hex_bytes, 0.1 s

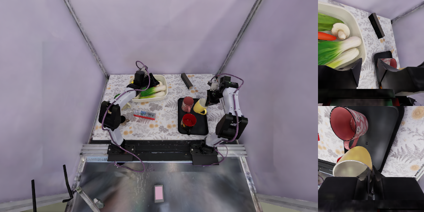R 342 782 472, -27 92 29, 96 25 11, 6. L -33 750 649, 57 42 71, 74 -64 -22, 41. Camera 972, -1 86 51, 100 1 0

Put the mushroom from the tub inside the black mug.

7E185487274C8167CCFE98367D8891862800883884
